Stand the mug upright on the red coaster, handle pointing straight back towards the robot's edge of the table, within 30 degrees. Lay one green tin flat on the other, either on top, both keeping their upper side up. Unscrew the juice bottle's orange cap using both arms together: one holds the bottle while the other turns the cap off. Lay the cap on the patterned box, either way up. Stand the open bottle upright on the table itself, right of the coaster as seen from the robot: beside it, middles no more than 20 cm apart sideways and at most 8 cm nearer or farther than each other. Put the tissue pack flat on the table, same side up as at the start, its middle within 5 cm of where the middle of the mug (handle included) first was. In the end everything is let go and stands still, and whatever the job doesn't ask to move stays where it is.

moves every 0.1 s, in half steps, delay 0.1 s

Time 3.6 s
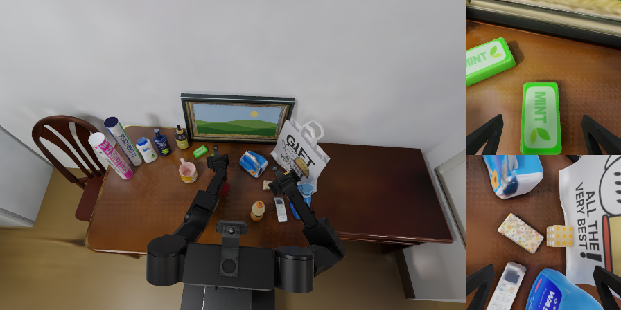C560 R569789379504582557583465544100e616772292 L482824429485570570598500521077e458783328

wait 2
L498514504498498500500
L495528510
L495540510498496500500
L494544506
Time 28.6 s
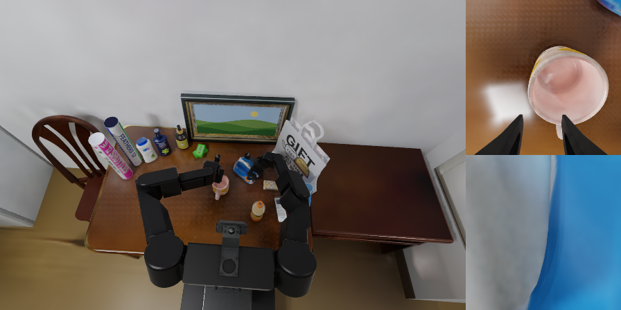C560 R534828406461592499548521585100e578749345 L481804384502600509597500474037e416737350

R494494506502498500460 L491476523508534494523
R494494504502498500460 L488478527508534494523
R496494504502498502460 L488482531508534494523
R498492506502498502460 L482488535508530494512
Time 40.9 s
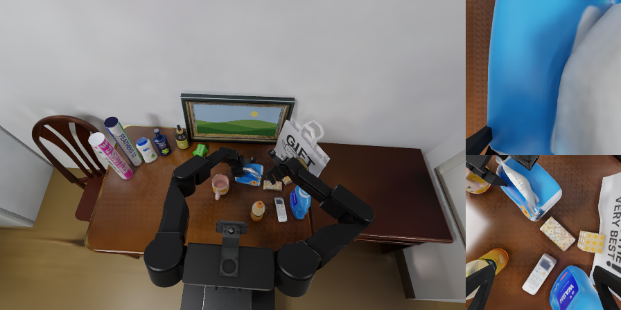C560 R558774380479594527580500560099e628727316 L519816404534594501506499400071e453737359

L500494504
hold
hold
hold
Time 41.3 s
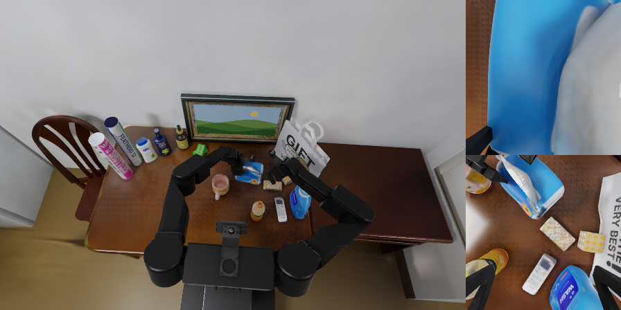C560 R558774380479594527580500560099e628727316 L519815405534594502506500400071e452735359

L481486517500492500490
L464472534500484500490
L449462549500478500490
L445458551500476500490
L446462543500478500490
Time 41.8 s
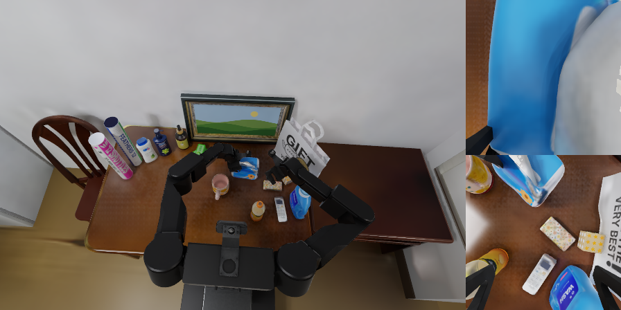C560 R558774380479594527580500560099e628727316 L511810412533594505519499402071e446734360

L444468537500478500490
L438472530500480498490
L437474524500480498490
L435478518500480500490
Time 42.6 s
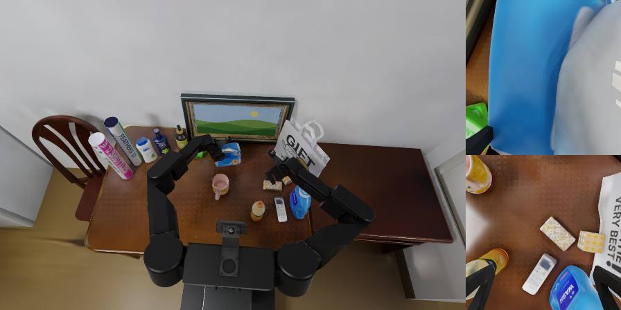C560 R558774380479594527580500560099e628727316 L486800421530594516546500411070e427731356

L434522472496482498490
L438524468496484498490
L438518472496482498490
L440520469496482498490
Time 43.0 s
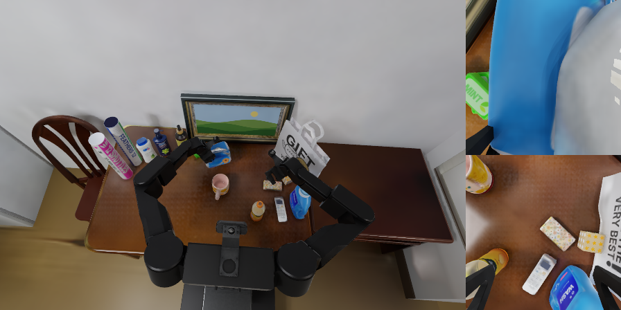C560 R558774380479594527580500560099e628727316 L472802419528594520559499419070e413733350

L442524467496482498490
L442530461496482498490
L442530461496482498490e449530455
L442530461496482496490e451530453
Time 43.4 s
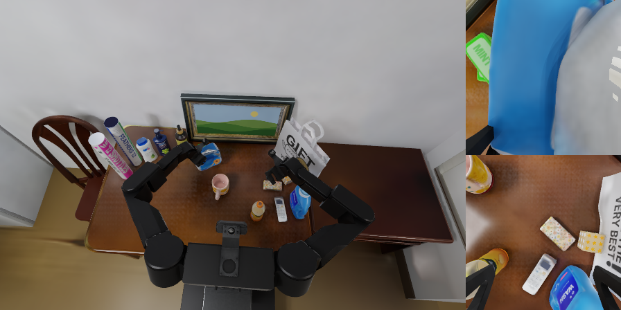C560 R558774380479594527580500560099e628727316 L457805414525594523571498430070e402736342

L444534463498480496490
L444536461498480498490
L446536459496482498490
L450540459496482498490
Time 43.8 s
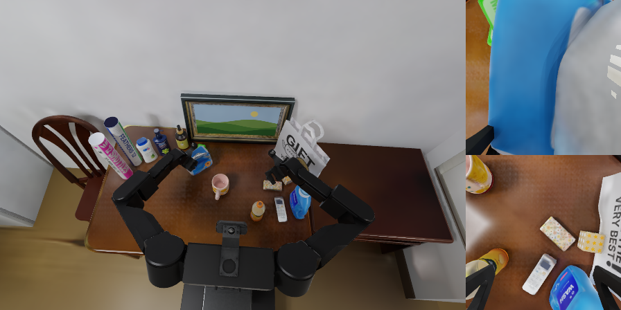C560 R558774380479594527580500560099e628727316 L445810409523594527581497441070e394739334

L452542461496482498490
L472532470496490498490
L479534475498492498490
L485532483500490498490
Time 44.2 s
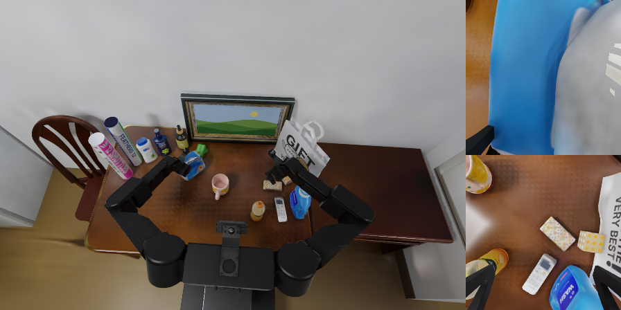C560 R558774380479594527580500560099e628727316 L437814405521593529586497449070e389741329

L481538475496490500490
L481536475494492500490
L489530483496494498490
L495528490
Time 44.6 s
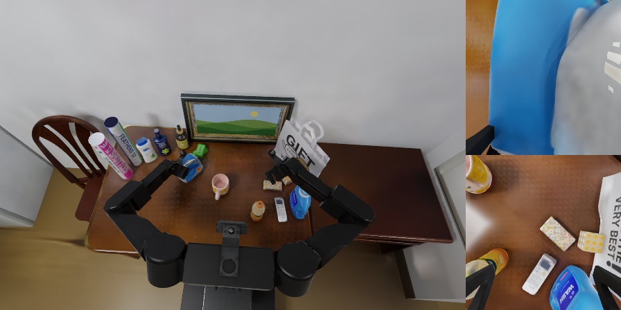C560 R558774380479594527580500560099e628727316 L435819402519594529589496454070e388742327

L495530490
L495532490496496500490
L495532490496494500490
L495532490
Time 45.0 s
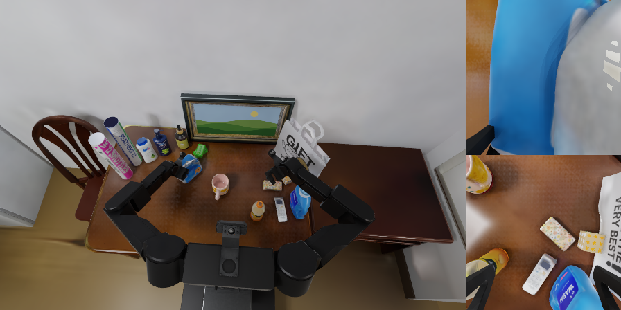C560 R558774380479594527580500560099e628727316 L433821402519593530589496455070e388743327

L497528490
L500522492496498500532e506518496
L503520490496498500532e506518496
L505522490498500500528
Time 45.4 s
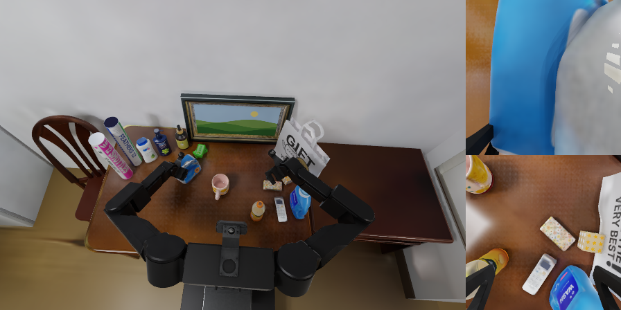C560 R558774380479594527580500560099e628727316 L432822402519593531590496457092e388744326

L505522488496502500508
L505522488
L504518492
L502510494
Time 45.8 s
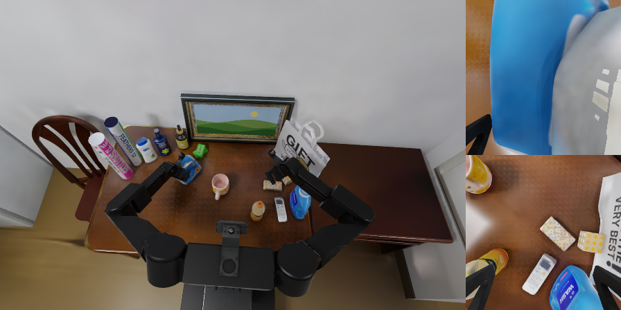C560 R558774380479594527580500560099e628727316 L433823402519594530590496457099e388745326

L498504498
hold
hold
hold
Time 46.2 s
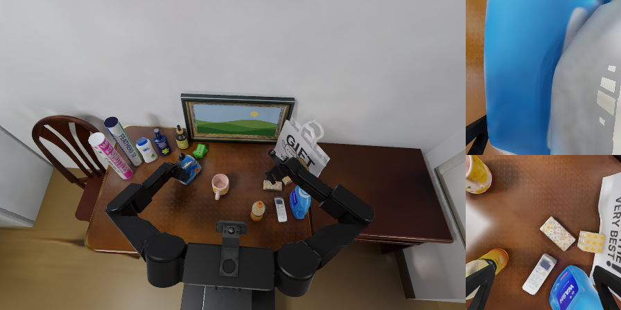C560 R558774380479594527580500560099e628727316 L433824401519594529590495457099e389745326

hold
L494480494
L485458489
L487440487
L475430491
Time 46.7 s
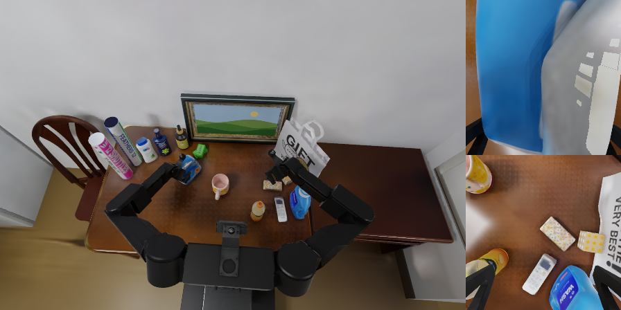C560 R558774380479594527580500560099e628727316 L433822399519594527590495456099e387744325

L484436495508502498500
L500440498512506495500
L519442489516510493500
L529444476520512491500
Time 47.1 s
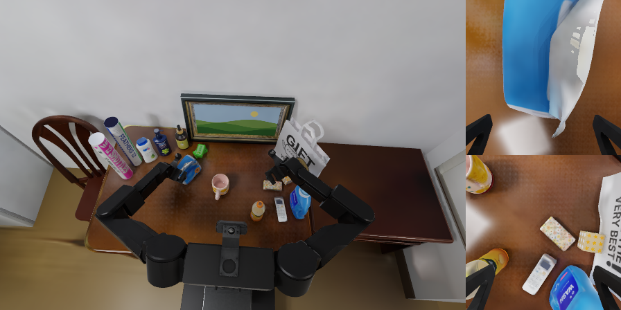C560 R558774380479594527580500560099e628727316 L430813396521593531589495454099e381740319

L542450464520514491500
L551468449518516491500
L561476446515518489500
L563476448515518489500
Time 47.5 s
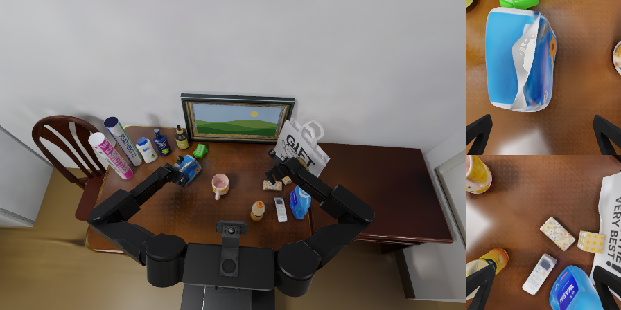C560 R558774380479594527580500560099e628727316 L439807389530587540584495446099e378738314

L559476453518518491500e488512471
L559480451517518489500e490514473
L563484448515518485500
L559484453515518489500
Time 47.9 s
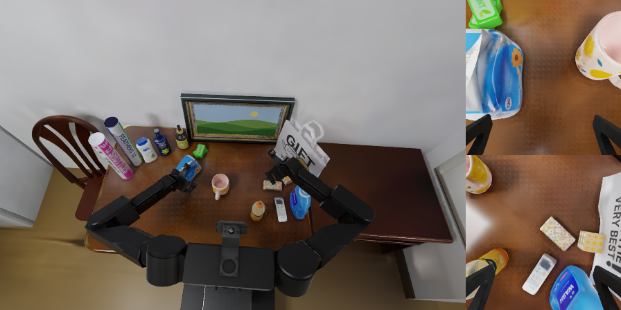C560 R558774380479594527580500560099e628727316 L450804382540579546578496438099e376741310

L557488453515518489500
L561494448513518487500
L563498446511518487500
L567498448511520487500
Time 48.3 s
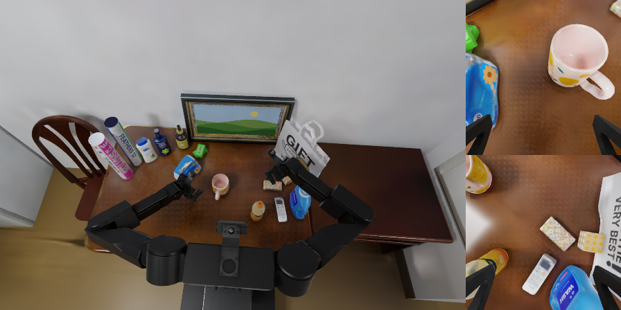C560 R558774380479594527580500560099e628727316 L461803374552570550570499429099e376744308

L567498450511520487500
L573498450509520483500
L575500448509520483500e516540493
L569502450509520485500e518542491
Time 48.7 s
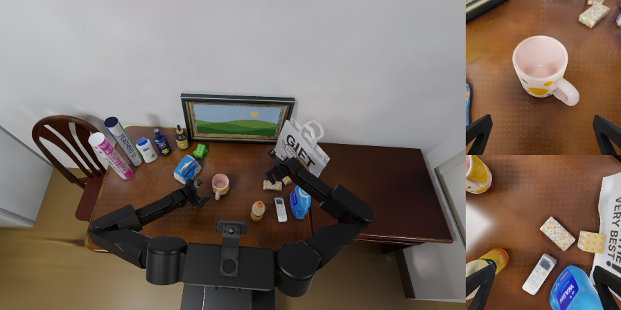C560 R558774380479594527580500560099e628727316 L473804365563561548560501420099e378748307

L571502450507518482500
L568496462511518483500
L568500460509518483500
L568508456507520484500
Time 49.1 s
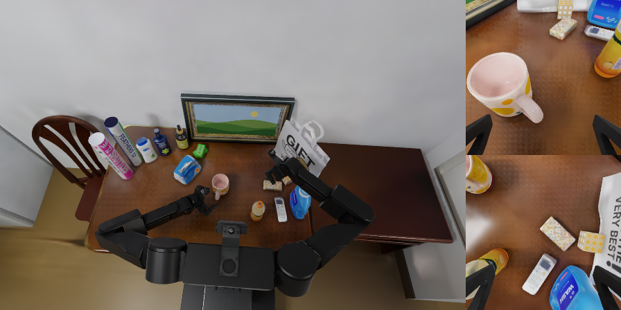C560 R558774380479594527580500560099e628727316 L484804359574551544551500414099e382755307

L563516454507520486500
L558520463505518486500
L560522464505518486500
L560524466505516486500
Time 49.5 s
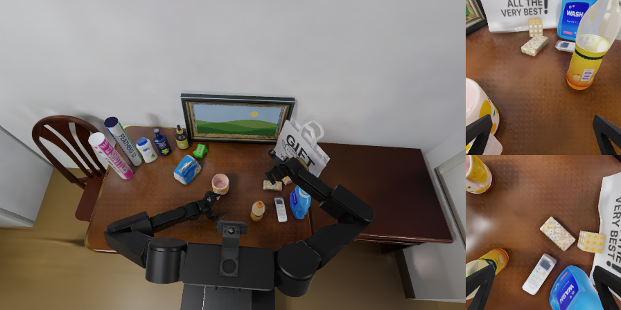C560 R558774380479594527580500560099e628727316 L498806350586538534537501407099e388763309

L560526466503518486500
L558528467503518488500
L557530475503516488500e545540507
L551526479503516488500e543536508
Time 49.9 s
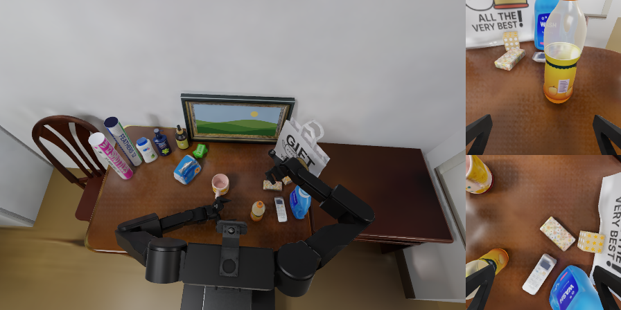C560 R558774380479594527580500560099e628727316 L511810343593528523524501403099e396770311

L535524488500510492500
L524522499502508494500
L522520501502508494500
L524518503502508496500
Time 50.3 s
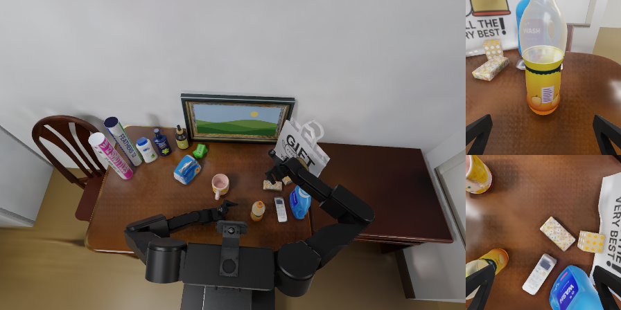C560 R558774380479594527580500560099e628727316 L517815340596521516517499401099e402774312

L522510507504506496500
L515504513
L509500520504502500500
L505498520504504498500
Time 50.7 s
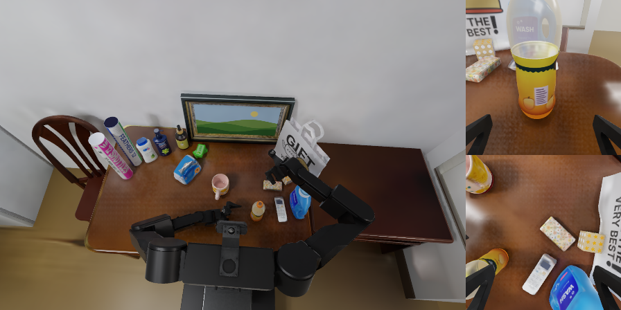C560 R558774380479594527580500560099e628727316 L520817339597519513514499401099e405776313

L504496528
L504498528
L505496522504502498500
L505494516
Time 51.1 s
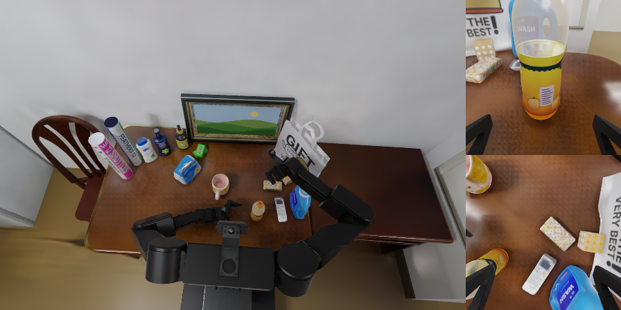C560 R558774380479594527580500560099e628727316 L521818342598518512513499401099e407776315

L503494514
L501492512
L503492510
L501494510
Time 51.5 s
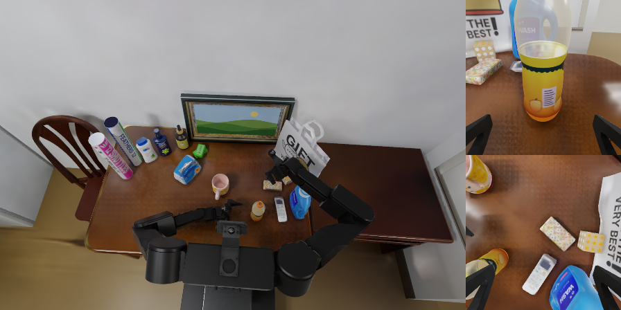C560 R558774380479594527580500560099e628727316 L521818343598518512512500401099e407776316

L500496504
hold
hold
L518500501
L534502500
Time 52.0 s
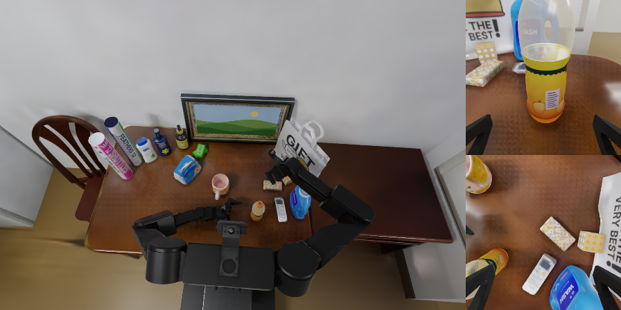C560 R558774380479594527580500560099e628727316 L521817343598518512512500401099e408776317

L548502499
L546504499
L548508505
L553510509
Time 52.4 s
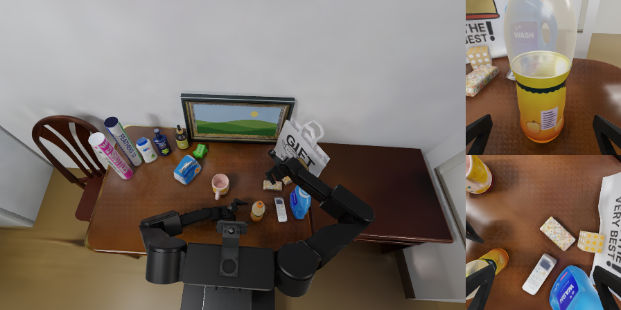C560 R558774380479594527580500560099e628727316 L530818343598517512512500401099e414779318

L555508509
L546508507
L524508507
L516508505
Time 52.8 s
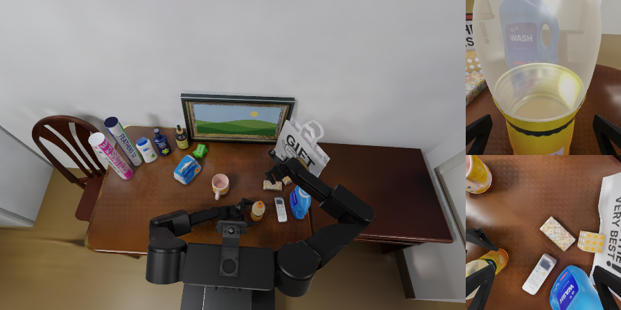C560 R558774380479594527580500560099e628727316 L541819344598516511511500401099e423782321

L514508507
L514504505
L510502501
hold
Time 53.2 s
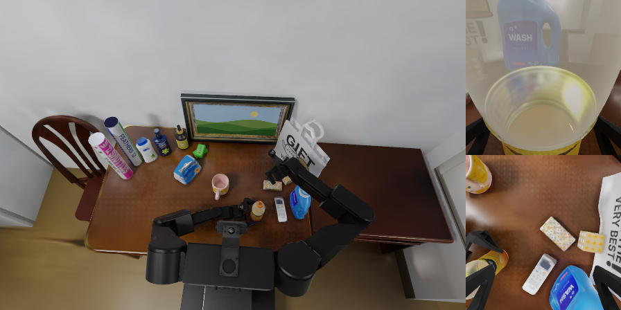C560 R558774380479594527580500560099e628727316 L543819345598517511512500401099e426783321

L498504502
L498502500500500502460
L500502500500500502460
L500498500500500500460
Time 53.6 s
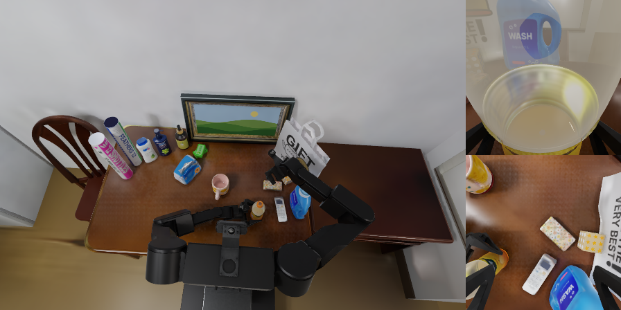C560 R558774380479594527580500560099e628727316 L543820345598518512512500401076e426783321

L500498502500500500460
L500498500500500500460
L500498500500500500460
L500498500500500500460
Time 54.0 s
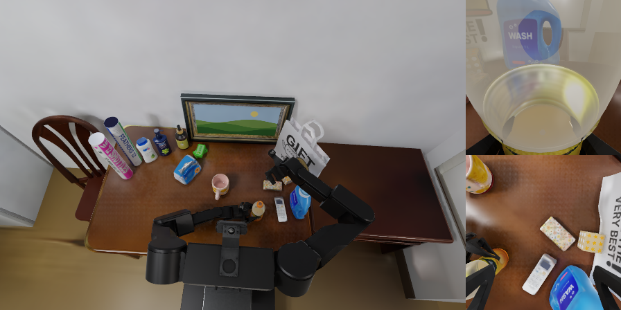C560 R558774380479594527580500560099e628727316 L543820345598518512512500401052e426783321

L500500500500500500460
L500490502
L500482502
L498474502
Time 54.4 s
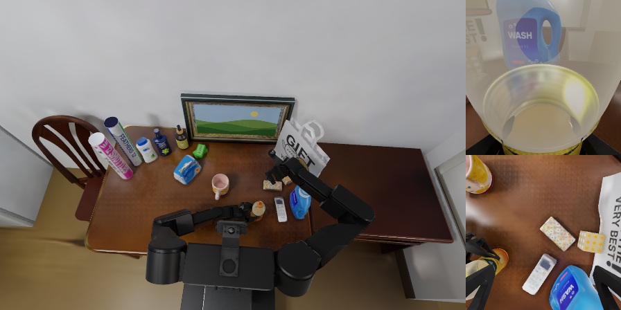C560 R558774380479594527580500560099e628727316 L543820345598519511512500401052e426783321

L500466498e490502493
L504468496e494502492
L500476502500498494490
L498492496
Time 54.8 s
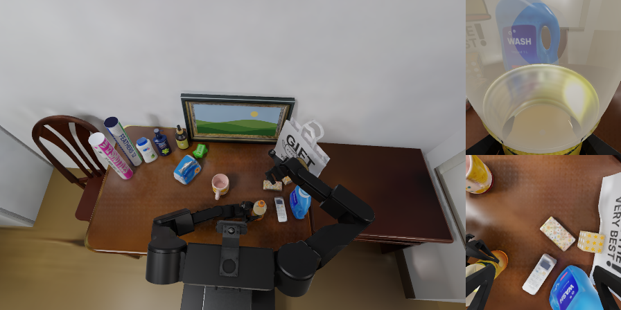C560 R558774380479594527580500560099e628727316 L544816345597519511511501401052e426782321

L498492494
L498492494
L498492494
L500494496
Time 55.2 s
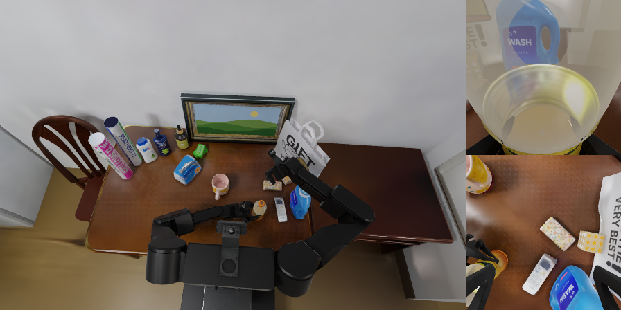C560 R558774380479594527580500560099e628727316 L544816345598519511511501401052e426782321

L500498496
hold
hold
hold
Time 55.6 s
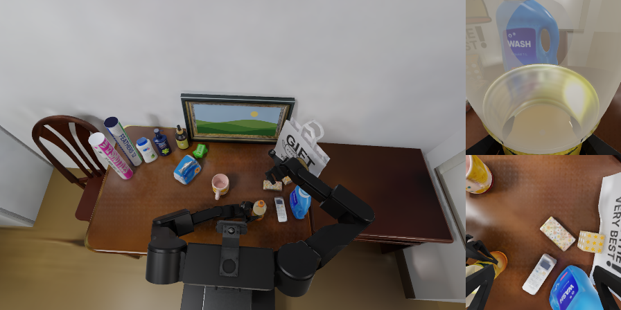C560 R558774380479594527580500560099e628727316 L544815344598518511511500401052e425783321

hold
hold
R476498497494514494479 L488500527500484500490
R452494493485526491479 L475502554500468500490
R413490489486518493467 L468502566500462500490
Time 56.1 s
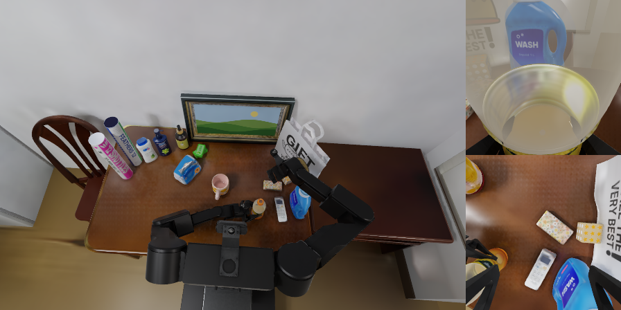C560 R558775379487597523588500548076e624726321 L542815350596518522523501403052e425784319

R407484491488516493480e429470586 L472500564500464500490
R425492492486520493487e430456578 L478492563500464500490
R434492494485520491500 L480490565500464500490
R429502492484522493500 L482490563500464498490
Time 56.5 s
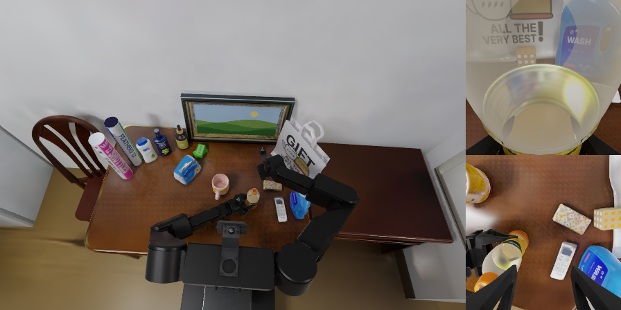C560 R543773377495599514595501532054e611723335 L533816365585520548549501413052e424786314

R436508494486520495500 L493490552502468496490
R456504503492514496500e446466541 L504494532500480498490
R468504504492514496500e456464531 L503506526498486500490
R474504507494514494500 L498514530500484500490
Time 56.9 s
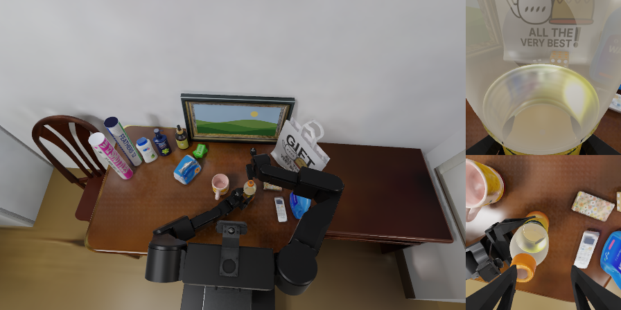C560 R534775375499600505598501519054e600720344 L531814373576518562563501423052e427789311

R466510502492512496500 L496514530500484500490e527516486
R470510498492510498500 L501516520498488502490e525514487
R482508501494506498500e473476516 L505512512498492500490
R490504503e485468511 L508512506
